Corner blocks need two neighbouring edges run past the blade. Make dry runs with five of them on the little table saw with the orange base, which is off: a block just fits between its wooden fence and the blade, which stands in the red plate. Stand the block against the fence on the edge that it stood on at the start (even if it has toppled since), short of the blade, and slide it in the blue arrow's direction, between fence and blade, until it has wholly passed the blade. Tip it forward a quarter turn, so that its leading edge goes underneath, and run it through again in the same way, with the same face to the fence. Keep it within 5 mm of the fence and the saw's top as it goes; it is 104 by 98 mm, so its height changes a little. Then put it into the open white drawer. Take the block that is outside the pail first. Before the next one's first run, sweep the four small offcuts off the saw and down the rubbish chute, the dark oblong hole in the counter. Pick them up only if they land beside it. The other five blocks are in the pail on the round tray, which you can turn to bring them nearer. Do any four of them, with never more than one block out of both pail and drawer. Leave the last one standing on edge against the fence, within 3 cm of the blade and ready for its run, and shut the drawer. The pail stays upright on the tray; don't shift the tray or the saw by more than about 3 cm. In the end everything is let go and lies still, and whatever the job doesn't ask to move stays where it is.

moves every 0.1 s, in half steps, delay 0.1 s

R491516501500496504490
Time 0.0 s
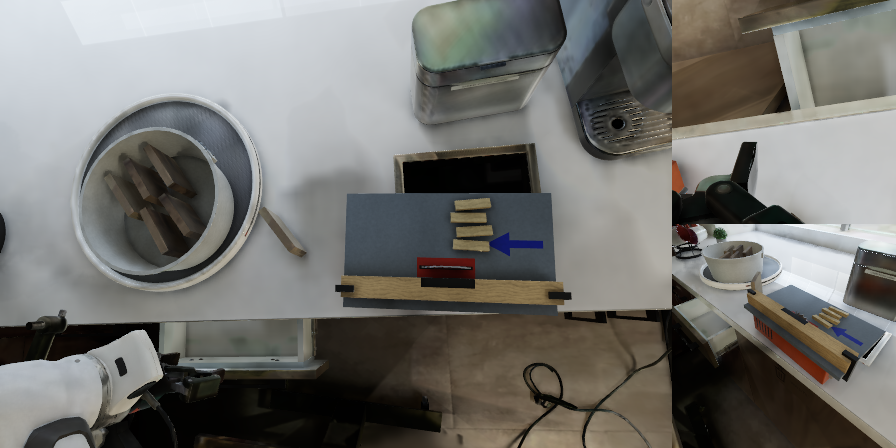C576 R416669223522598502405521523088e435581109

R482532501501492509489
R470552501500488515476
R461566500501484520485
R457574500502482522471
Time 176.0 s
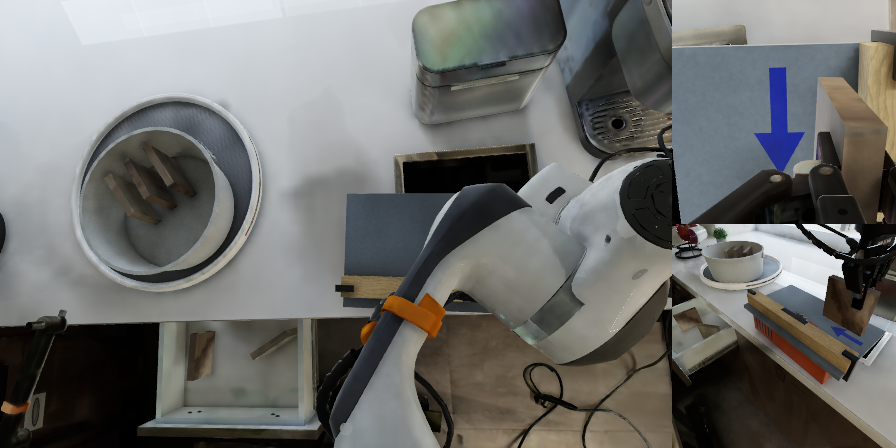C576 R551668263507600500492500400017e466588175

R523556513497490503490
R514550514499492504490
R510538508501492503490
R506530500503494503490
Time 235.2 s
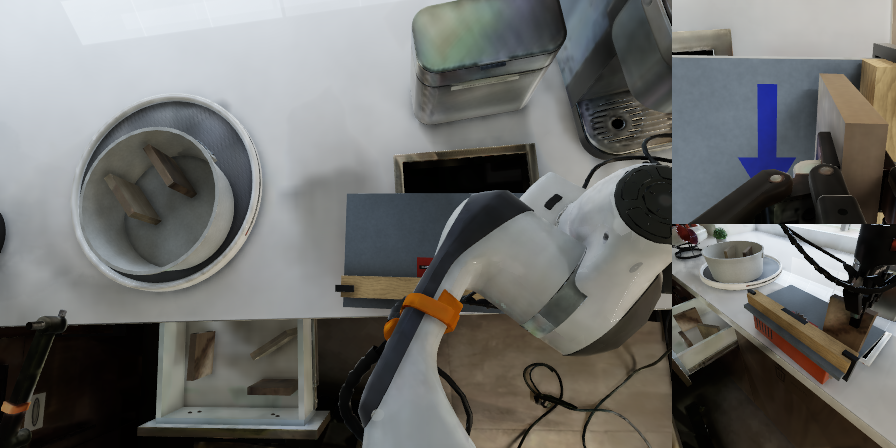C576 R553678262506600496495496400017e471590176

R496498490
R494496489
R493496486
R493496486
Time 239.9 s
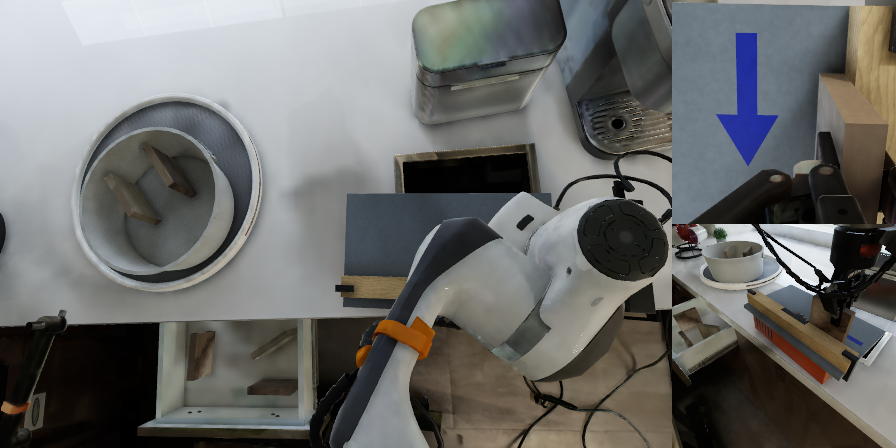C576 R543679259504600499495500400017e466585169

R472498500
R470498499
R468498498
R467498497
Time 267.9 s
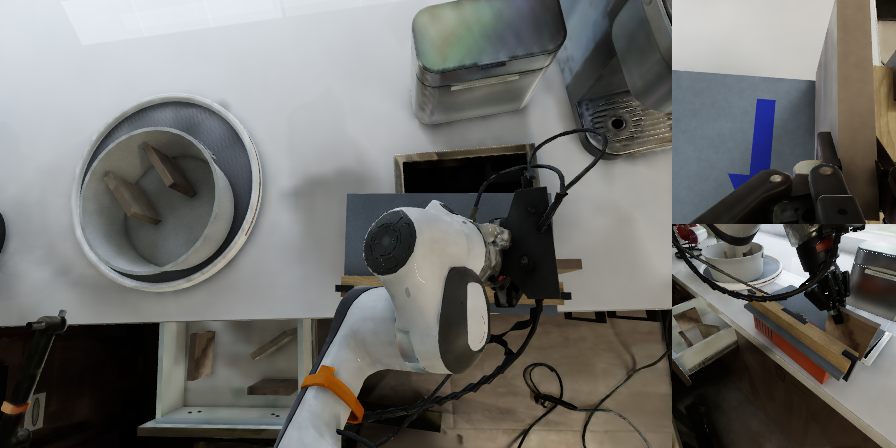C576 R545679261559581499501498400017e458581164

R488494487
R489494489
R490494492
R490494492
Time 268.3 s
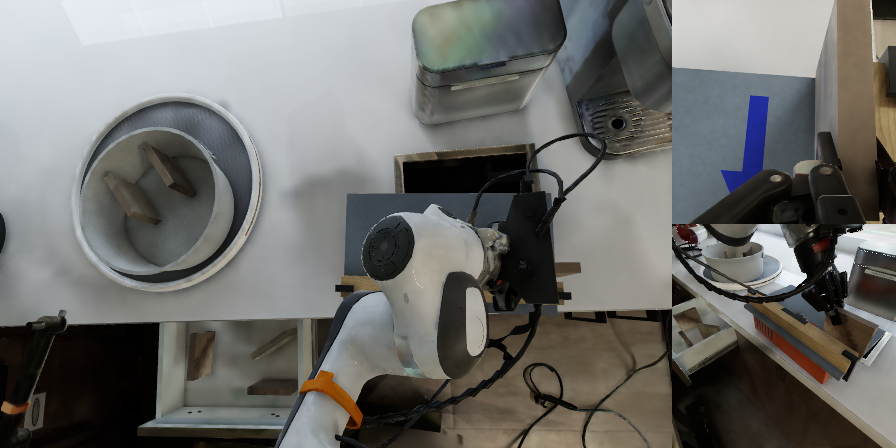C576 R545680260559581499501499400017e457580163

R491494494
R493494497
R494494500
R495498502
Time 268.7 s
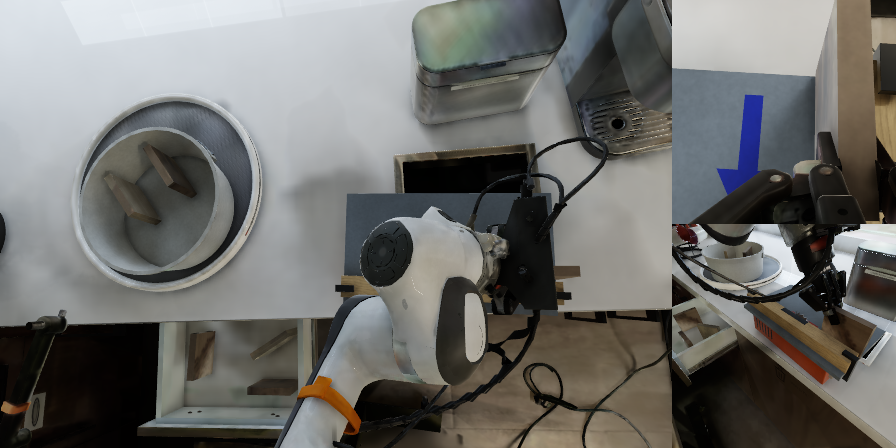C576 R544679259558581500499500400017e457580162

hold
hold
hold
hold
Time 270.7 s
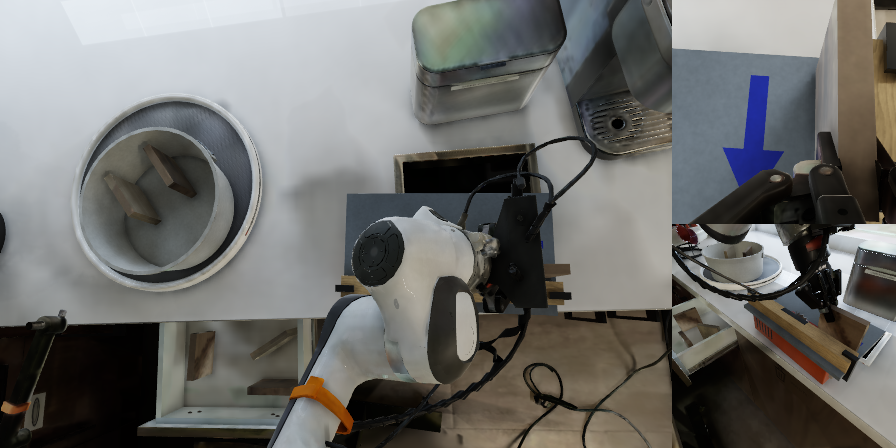C576 R541680260557582500500500400017e456580161

R489496489
R489496489
R492496493
R496496494
R501496496
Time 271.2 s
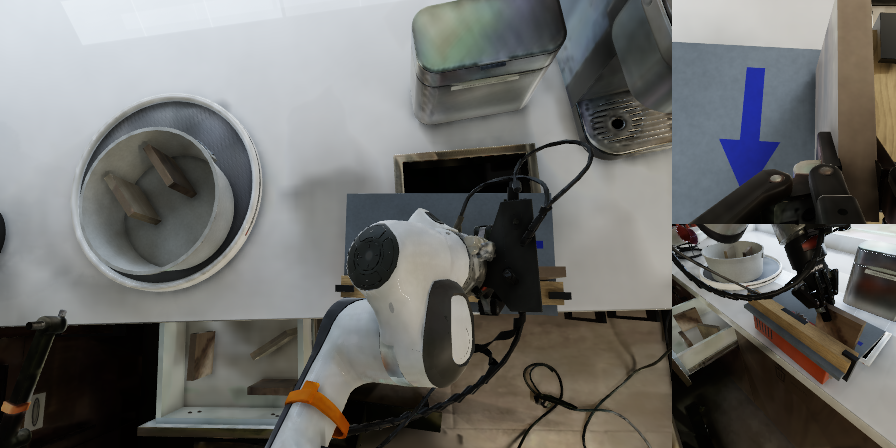C576 R539680259557582500499501400017e456579160

R505496498
R506498500
R506498500
R506498500
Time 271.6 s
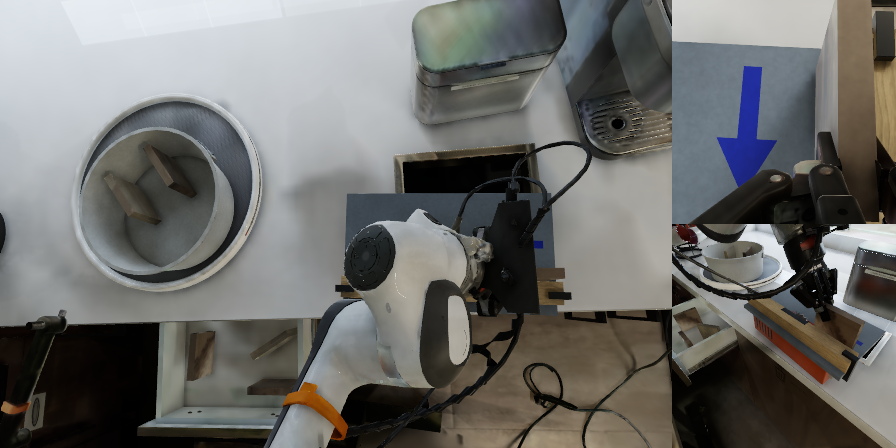C576 R539679259557582500499501400017e455579160

R504498500
R504498500
R504498500
R504498500
R504498500
R500498500
R493498501
R487498501
R482498501
R485500500
R487500501
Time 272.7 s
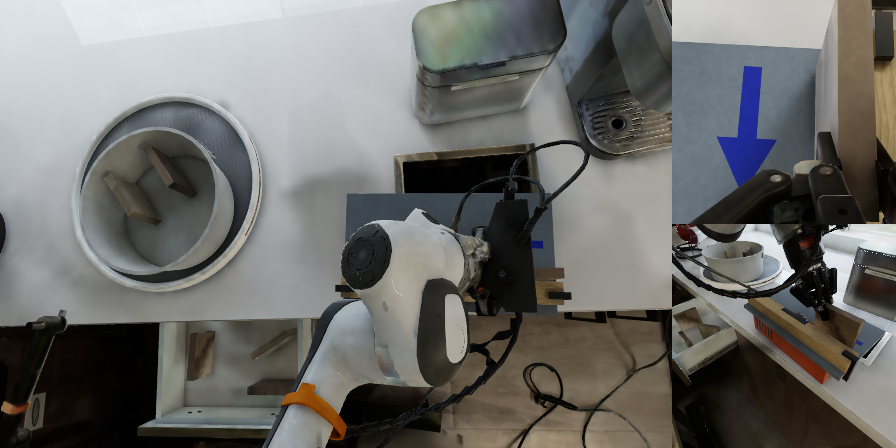C576 R538679259558582500499500400017e455579160

R488502502
R489502500
R489502500
R489502500
R489502500
R491504501
R491504501
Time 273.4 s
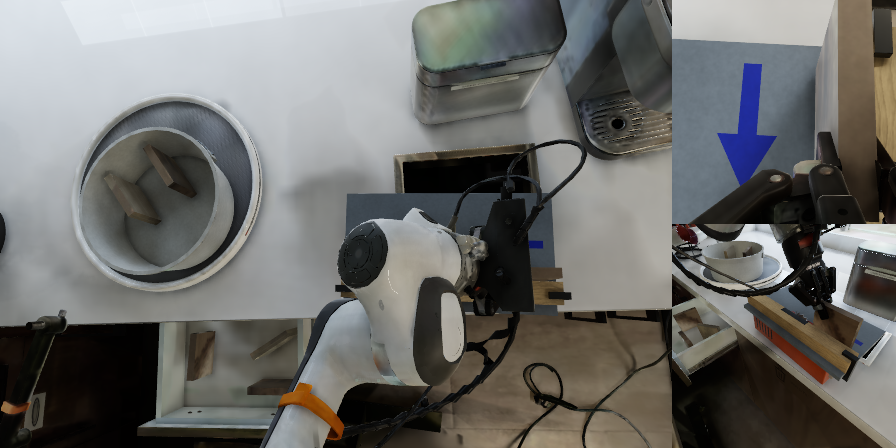C576 R538679259558581499499500400017e455579160

R496502500
hold
hold
hold
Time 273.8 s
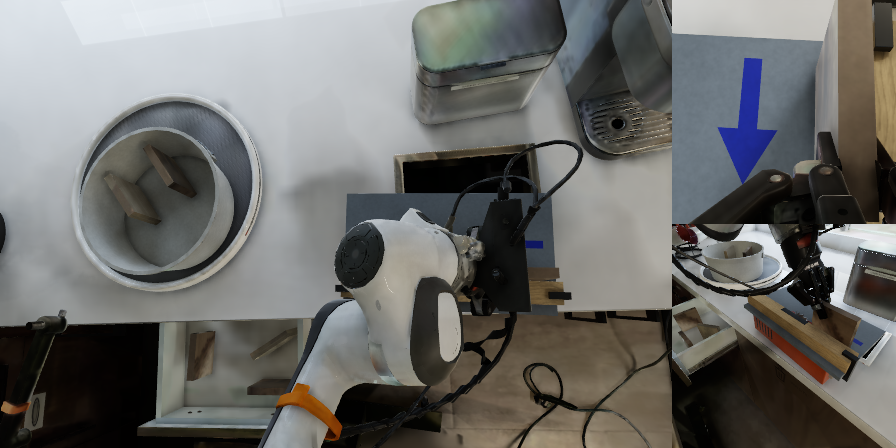C576 R537679259558582500499500400017e455579160

R496502500500502500490
R491502501
R487502501
R482500501
R480500503
R476498501
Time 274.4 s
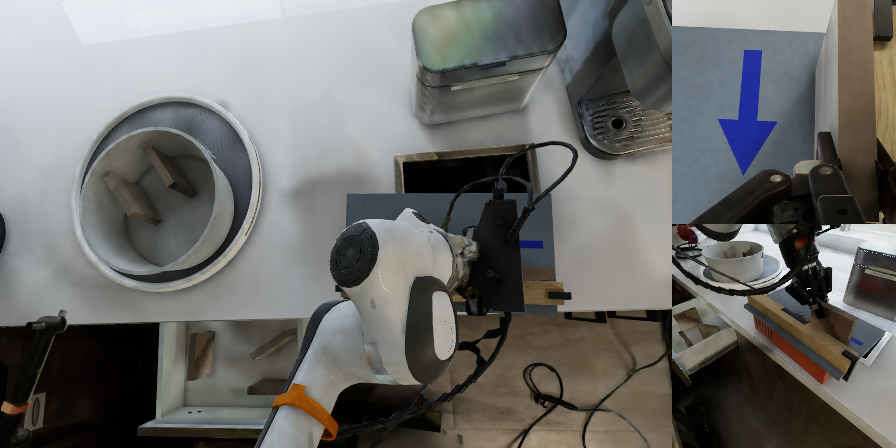C576 R535679259558582499498500400017e454579159

R473498502
R470498501
R467498502
R467498502
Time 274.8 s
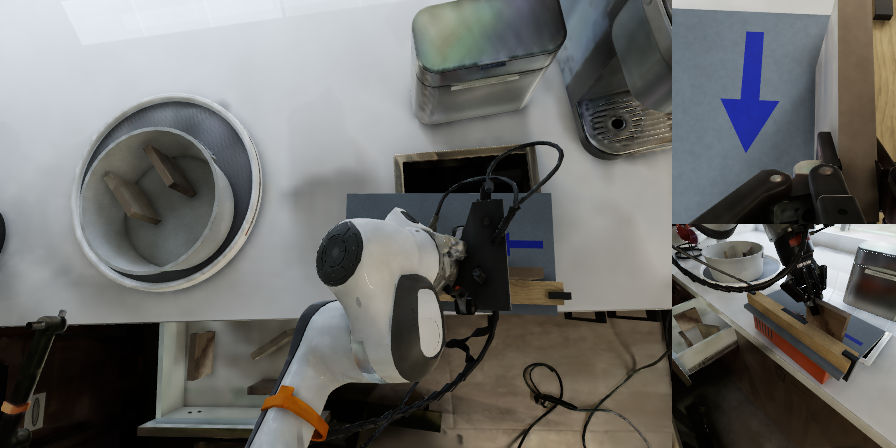C576 R530679259558582499498500400017e453578158

R466498504
R466498504
R464498503
R462498502498502499490
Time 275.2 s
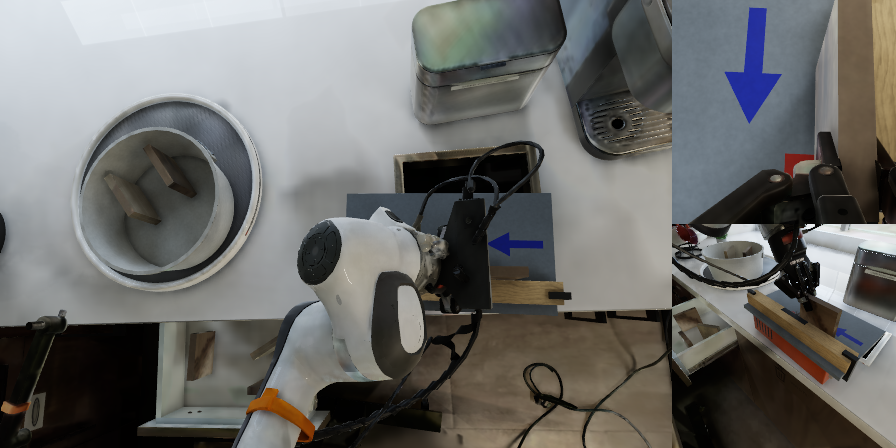C576 R525679260558582499498500400017e452578157

R462498502
R460498503
R460498503
R460500503
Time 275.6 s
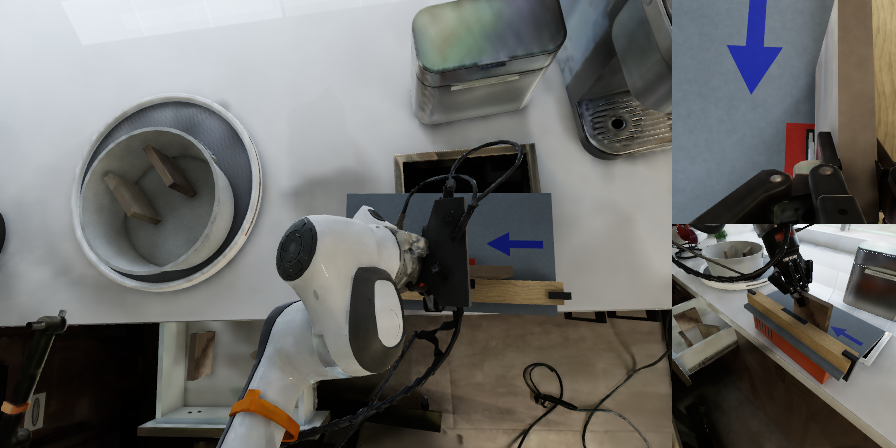C576 R519679260558581498498500400017e451578156

R458500502
R458500502
R458500502
R456498502
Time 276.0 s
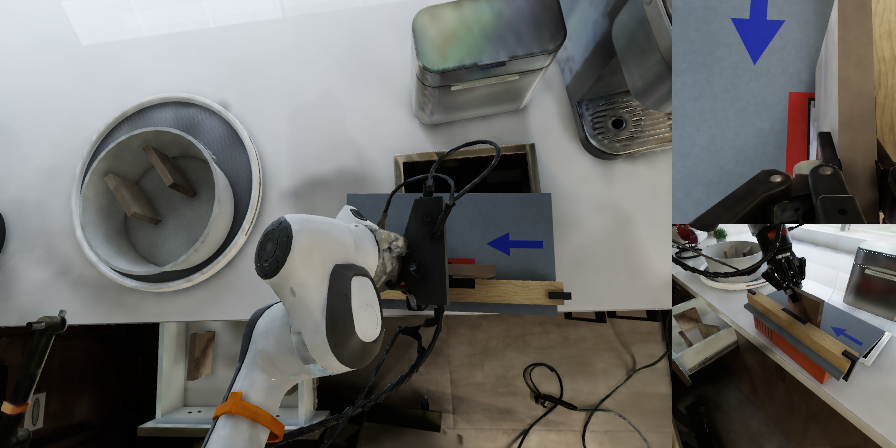C576 R513679260559581499498500400017e450577156

R456498502
R456500502
R456500502
R456500502
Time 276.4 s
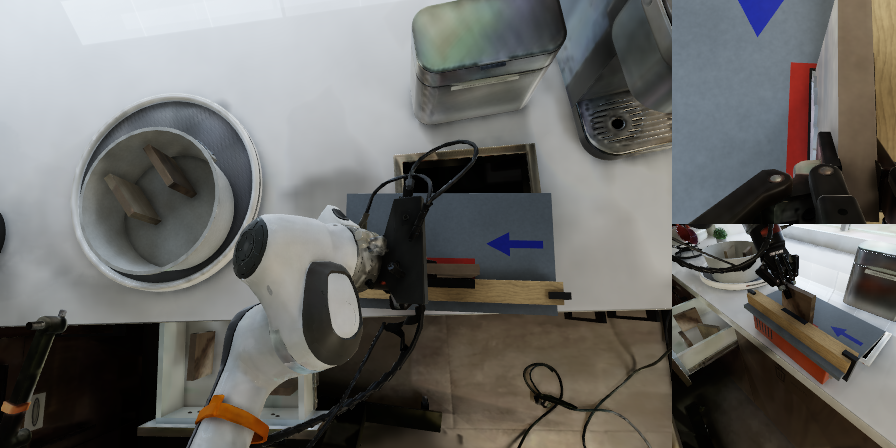C576 R507679261559581499498500400017e449577155

R456500502
R454500501
R454500501
R454500501
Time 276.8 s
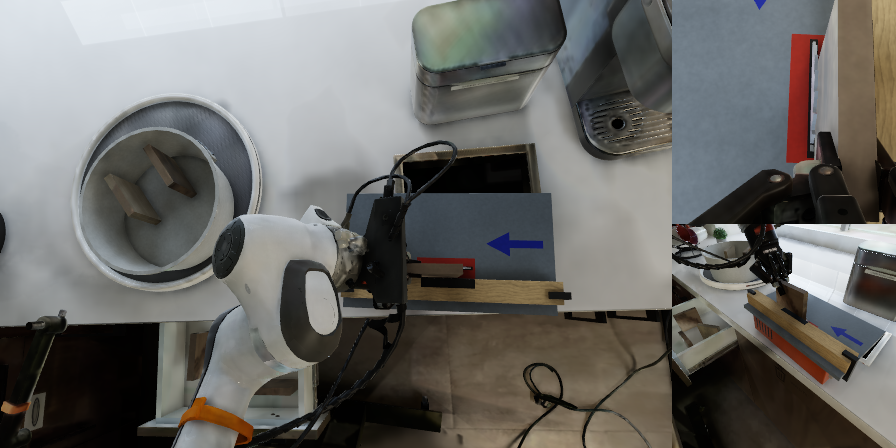C576 R500679261559581499498500400017e447577154

R456500502
R456500502
R456500502
R455500504
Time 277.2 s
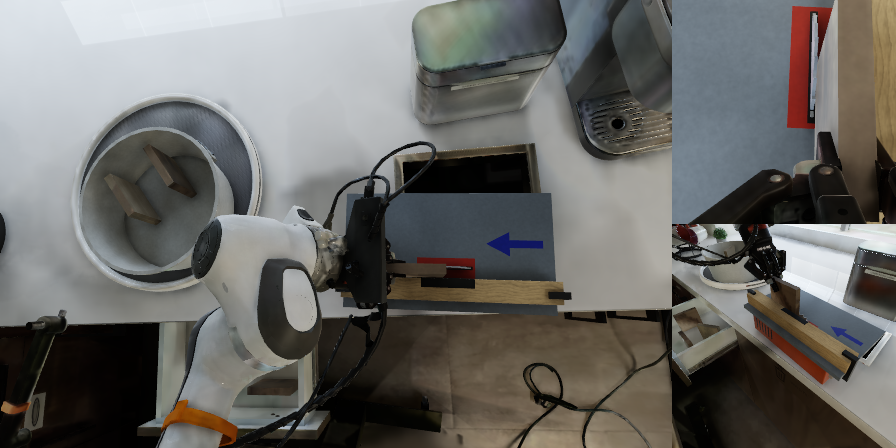C576 R494679261559581499498500400017e446577153

R455500504
R455500504
R456500502
R460500503
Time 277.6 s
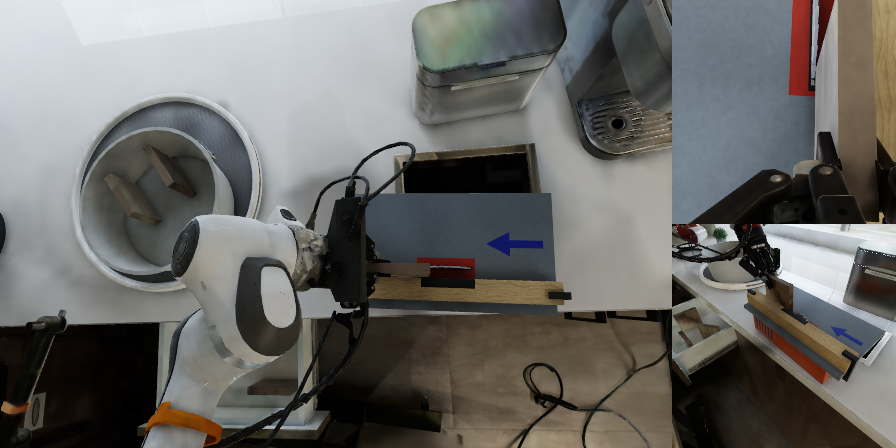C576 R488679261559581499498500400017e445577153

R467500502
R473500502
R475500503
R475500503
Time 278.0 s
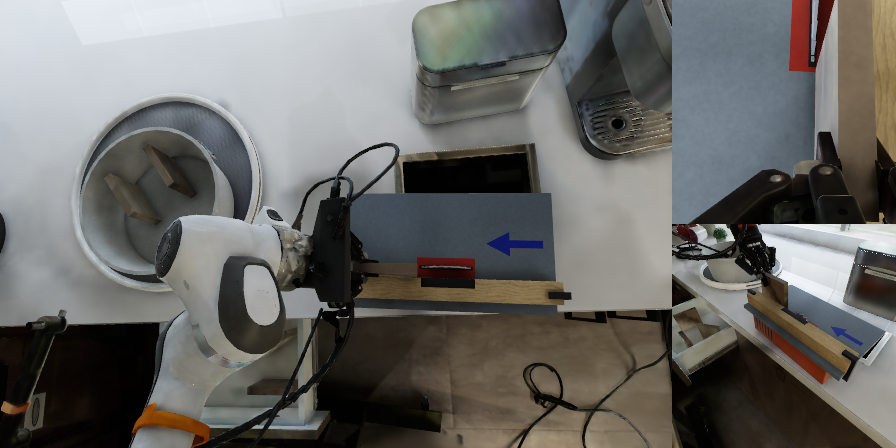C576 R484679261559581499498500400017e445577153

R478496502
R481490503
R486490503
R490492504
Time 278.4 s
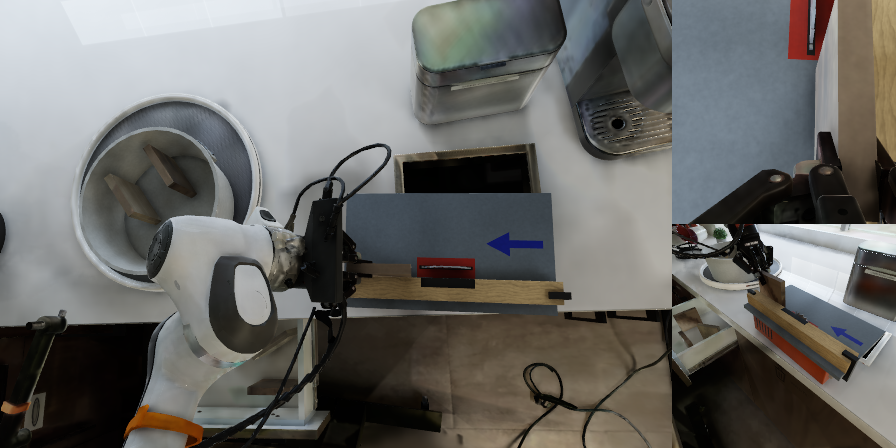C576 R481679261559581499498500400017e444576153

R493496506
R493498506
R496498505
R498498506
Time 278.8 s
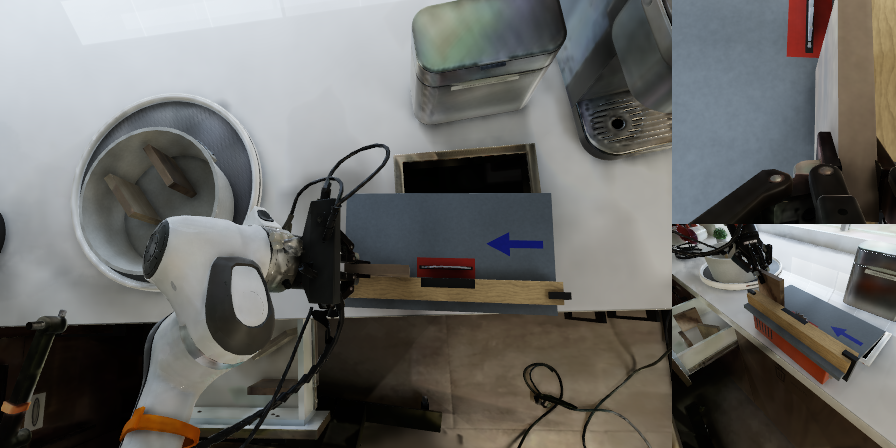C576 R481678261558581499497500400017e444576152

R500498506
R500500504
R502502505
R502502505
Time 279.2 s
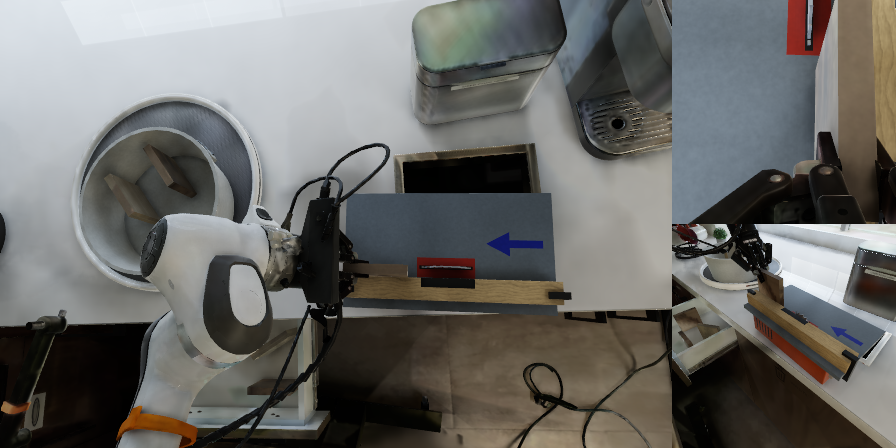C576 R480678261558582498497500400017e444576152

R502504505
R503504503
R501502503
hold
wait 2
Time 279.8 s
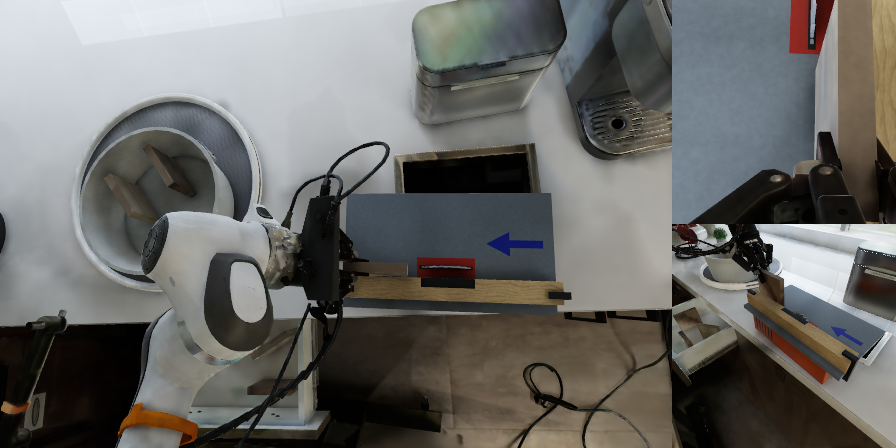C576 R480678262558582498497500400017e444577153

hold
hold
R504482501
R505464504
R503438508
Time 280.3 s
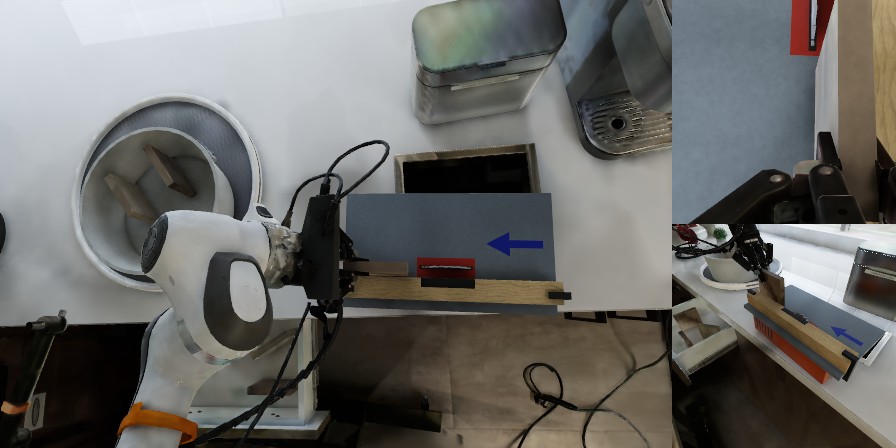C576 R481677262558581498497499400017e444577153

R503418508
R489418500502494501490
R478428491502490501490
R453452472502482501490
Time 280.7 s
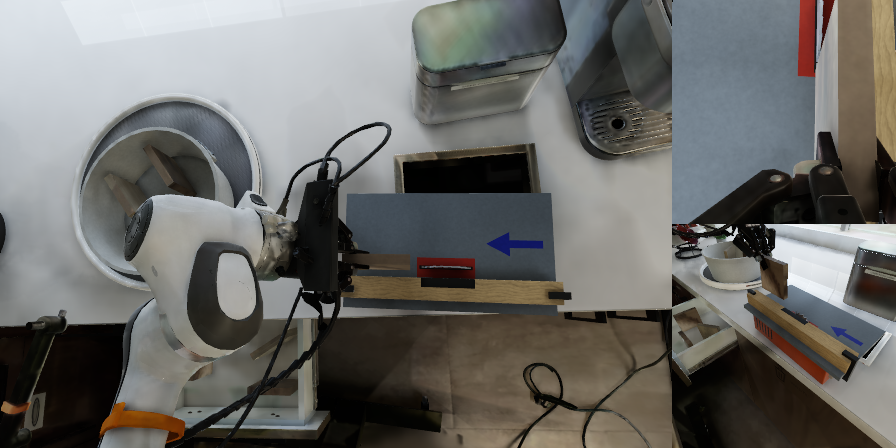C576 R481666264558582499499499400017e444576150

R433470458500478500490
R419486444500474500490
R413496433500472500490
R414500429502470501490
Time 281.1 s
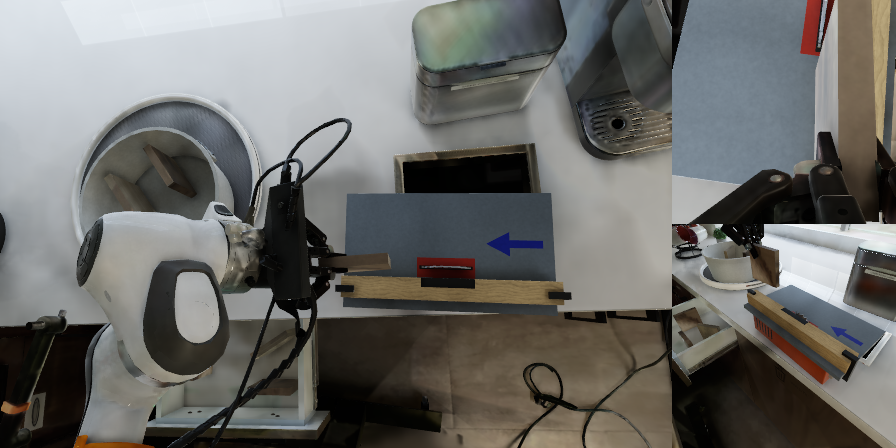C576 R470662260557582504511498401017e442575142

R417500428504470501490
R418502430506468502490
R418502435506468502490
R441504448506474502490
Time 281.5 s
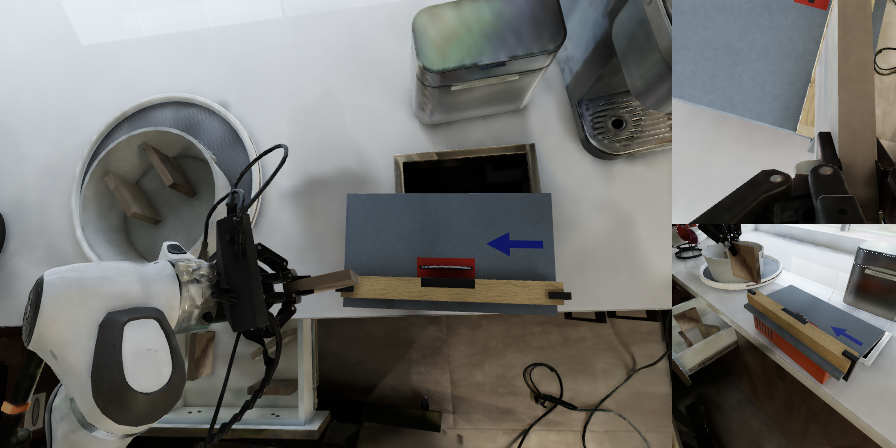C576 R457662252556582511525496403017e442575132

R440506450506474502490
R436510450507472503490
R424512448507470503490
R440510456507476503490
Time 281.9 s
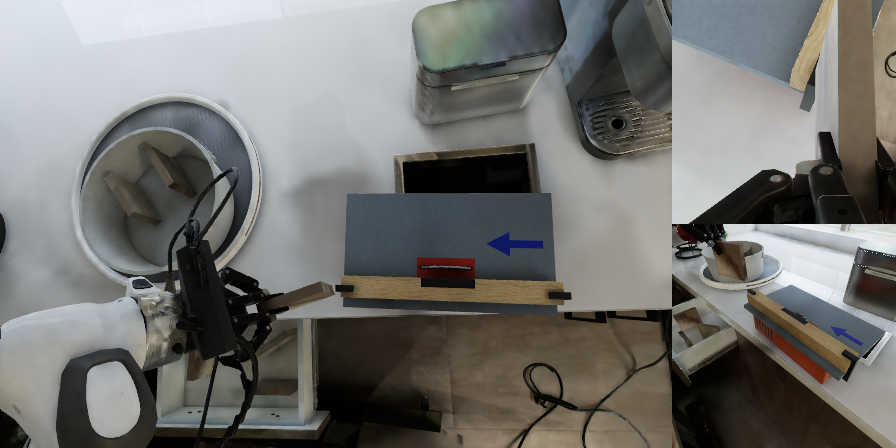C576 R447662246555582518536496407017e442577123

R439514454507476503490
R437520453505474504490
R428528449505470504490
R443524460506476502490
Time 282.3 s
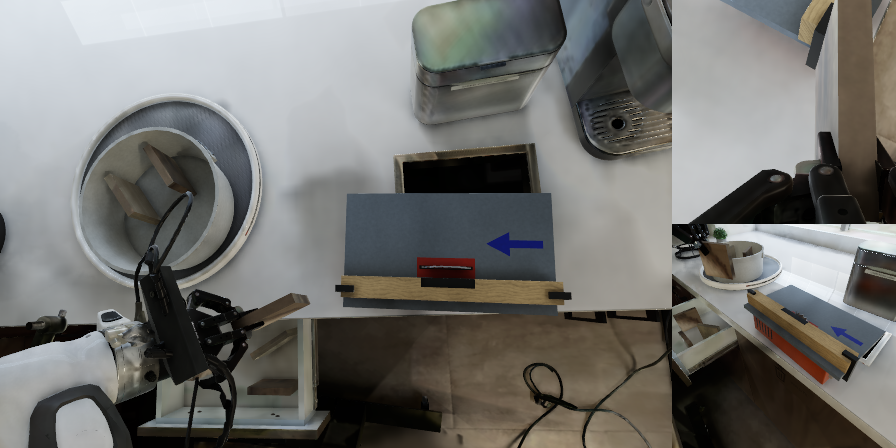C576 R438663241552582523545496411017e444578117

R444530458507476503490
R442536457507476505490
R434544454507472505490
R450536463505478504490
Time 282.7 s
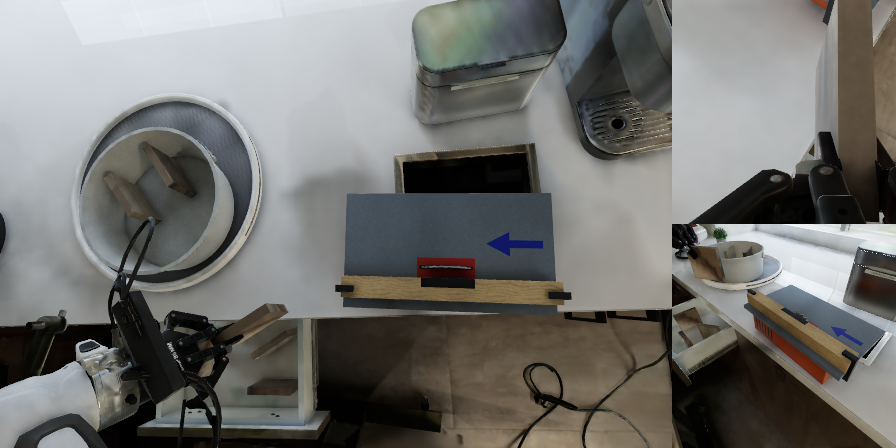C576 R428667235549582529555497417017e446579112

R450540463505478504490
R448548464505478504490
R438558460507476505490
R453548466507482505490
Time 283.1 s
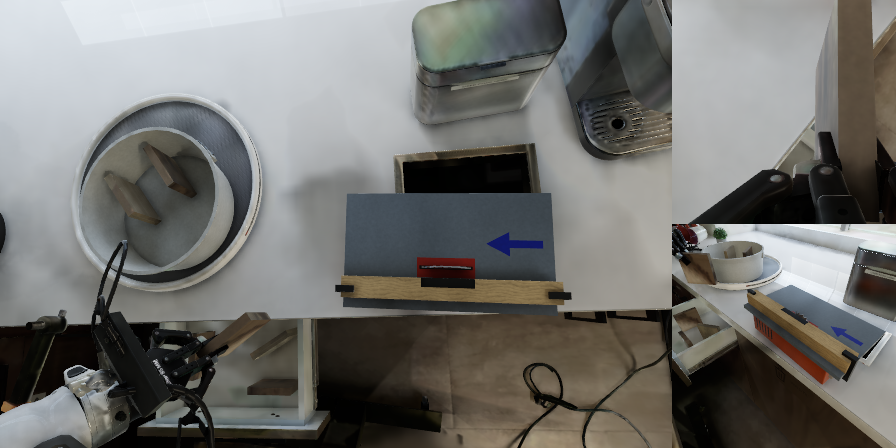C576 R419674230545582535566496425017e447580110

R452550463507484505490
R450552465506484507490
R438560460508480507490
R451550467506486507490
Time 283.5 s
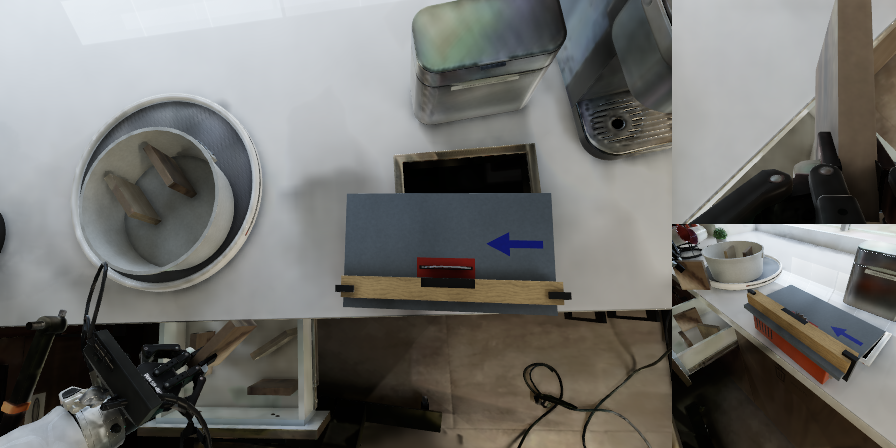C576 R411681225541582539573496432017e448580110

R455560467506486507490
R454568471506488507490
R454576471506486507490
R462586476505490504490
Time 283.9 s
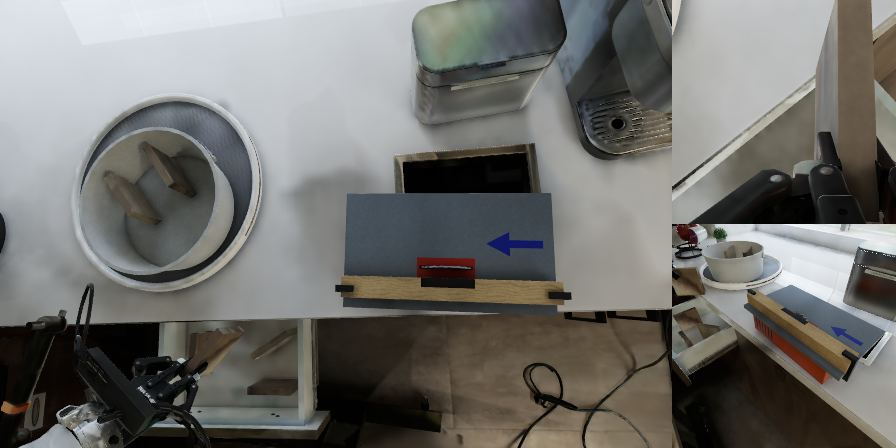C576 R404688221537582543578497438017e447579112

R474588483505492504490
R483584489505496504490
R489564496504498506490
R494556498504500506490
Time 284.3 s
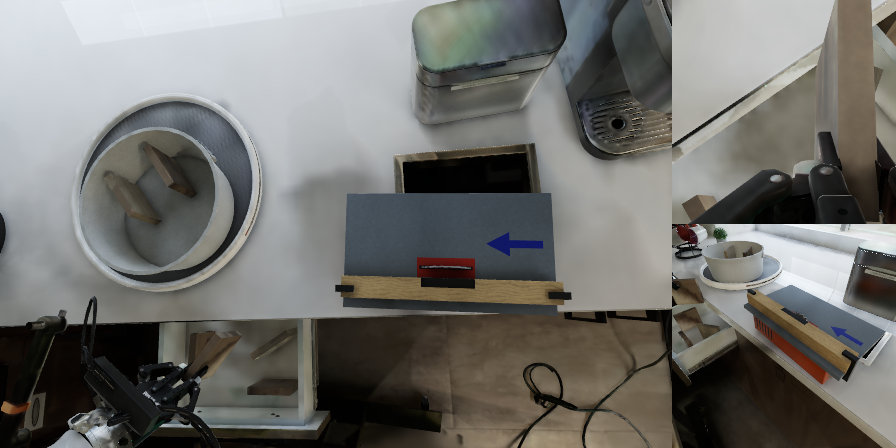C576 R401699218536582544581496441017e443578117

R496546500504500506490
R498542499507500505490
R498540499505500504490
R499536497504500506490e491496529
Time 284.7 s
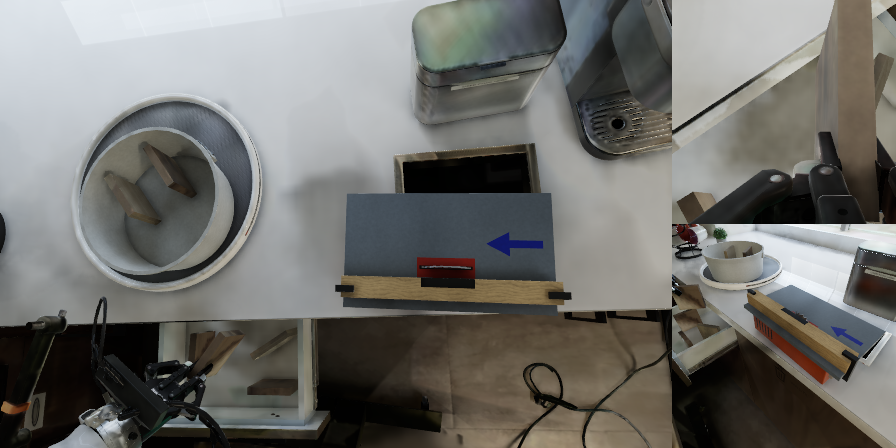C576 R400704218536582545581496441017e439577122

R499534497504500506490
R499530497504502506490
R498530499503502508490
R498526499503502508490
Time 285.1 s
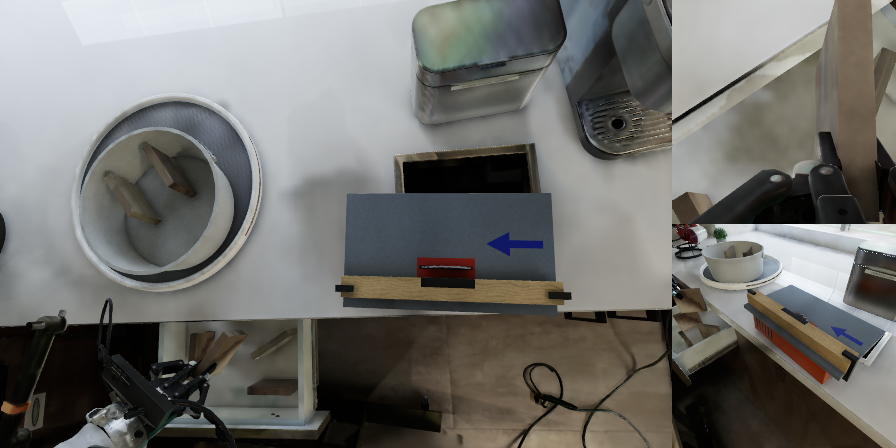C576 R401708218537581545581496441017e438576126

R497520501503500508490
R496514499504500506490
R496510500504500506490
R496508500504500506490
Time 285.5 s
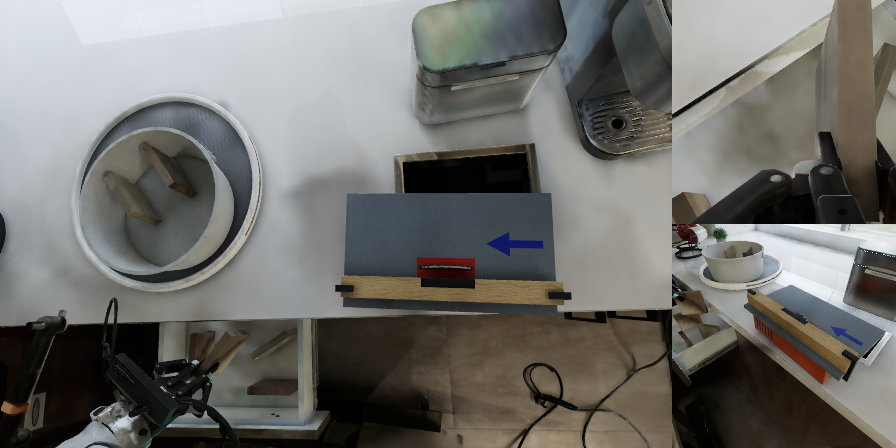C576 R401709218537582545581496441017e437576128

R494508500504500506490
R496508499504500506490
R501506496
R504504495
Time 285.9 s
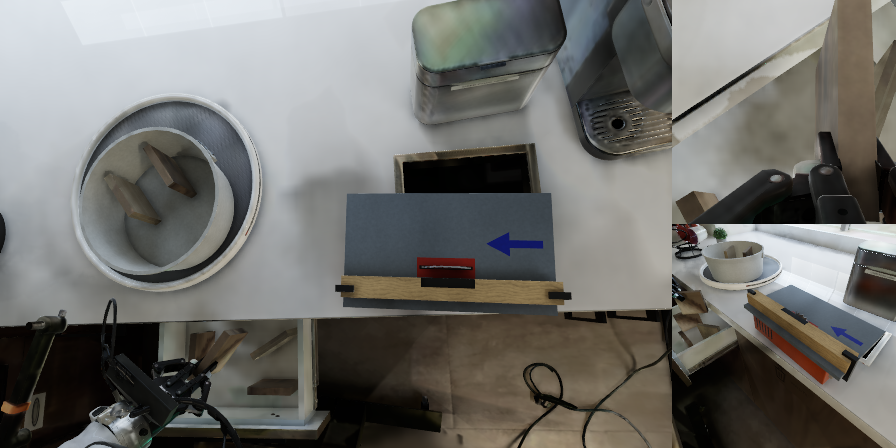C576 R400710219534582546581499441017e437576128

R504502495
R503500497
hold
R502496501
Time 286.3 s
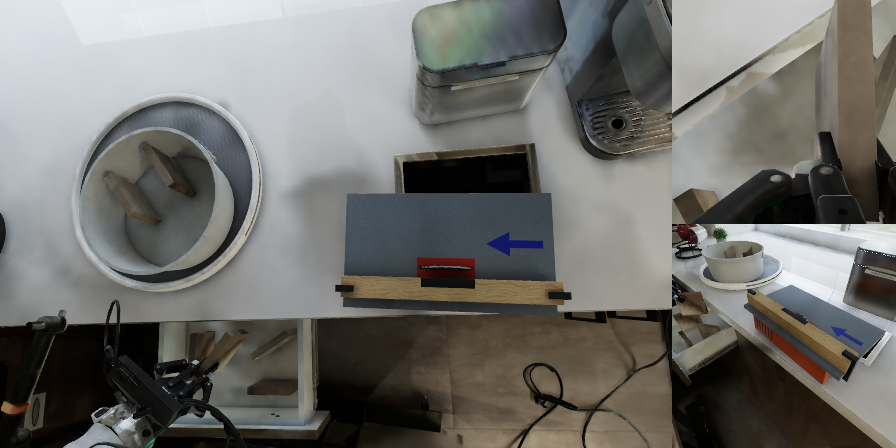C576 R400711218534582546581499441017e437576128

R502496501
R502494501
R502496501
R502496501
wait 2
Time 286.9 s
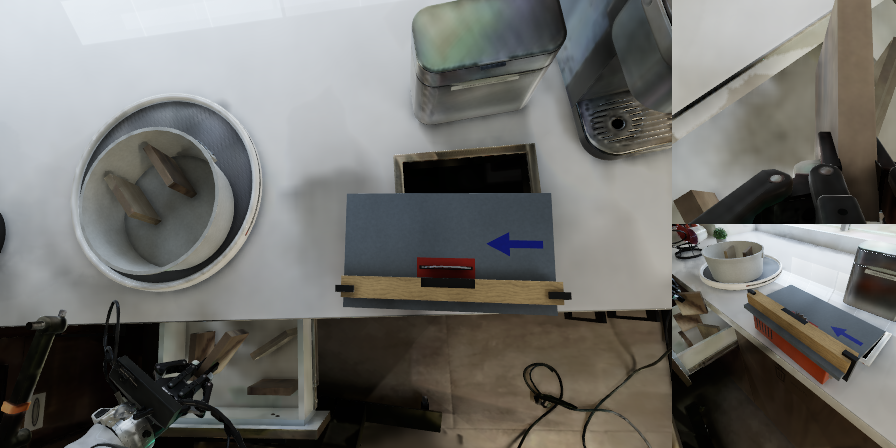C576 R400710218534582546581500441017e437576127

hold
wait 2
R498516499
R498530499
R498550499
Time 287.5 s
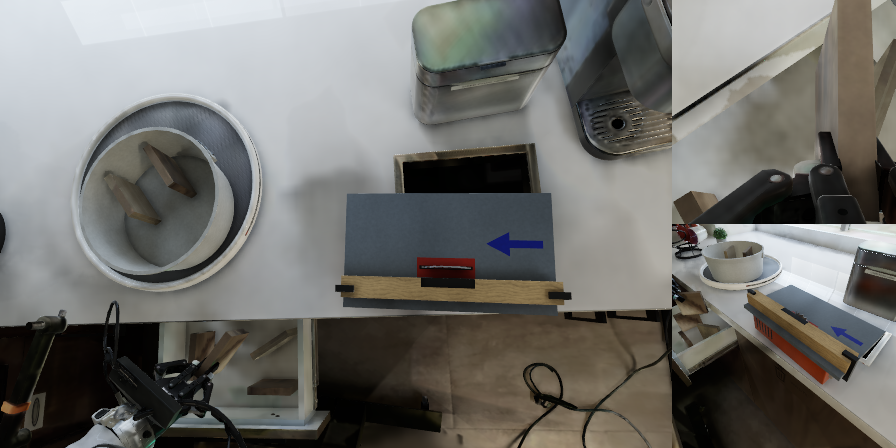C576 R401711218534581548581500442017e436576129

R497568497
R494582498495504502490
R492588499493504501490
R487590501493504501490
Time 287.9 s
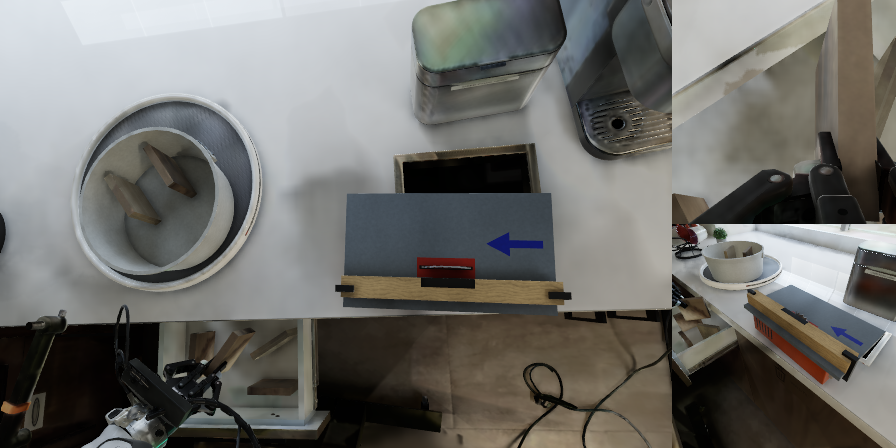C576 R402718218534580549582500443017e434576135

R481590505495504502490
R480590507495506502490
R484584509497506501490
R485568509497506501490
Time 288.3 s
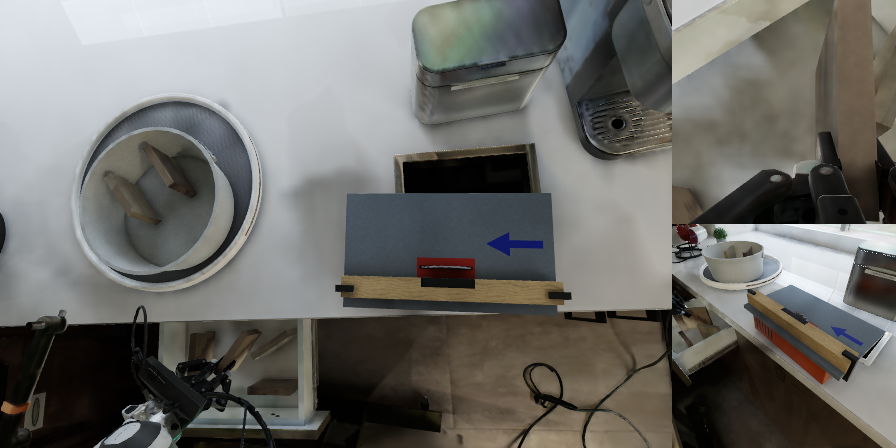C576 R402729217533581548582500443017e431577150

R487560510
R491550511
R492544514
R495538513
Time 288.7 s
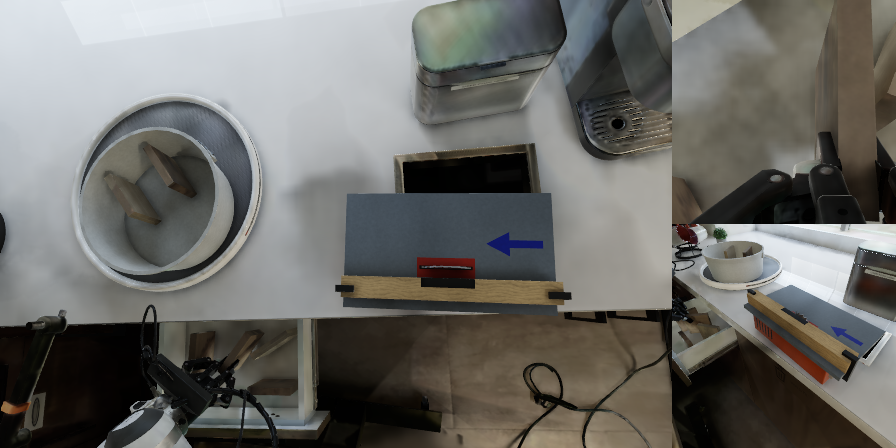C576 R401736216532582547582500443017e429580162

R497534514
R497534512
R497532512
R497532512
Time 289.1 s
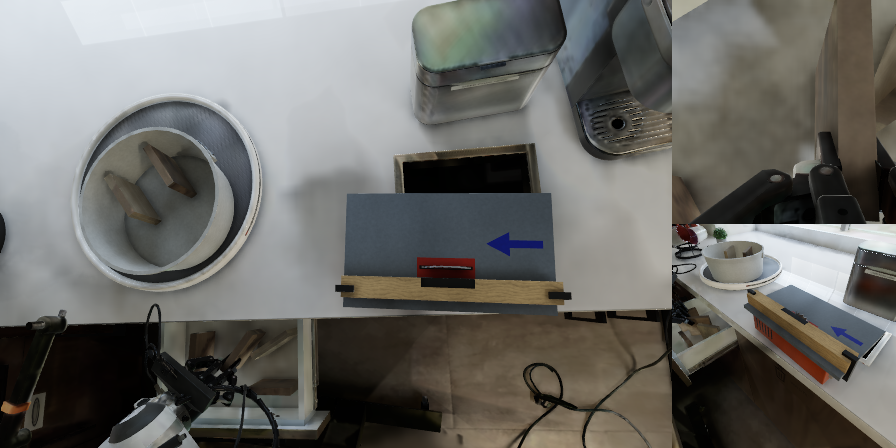C576 R400739217532583546582500442017e429582167

R497528512
R497522512
R497518512
R499514513
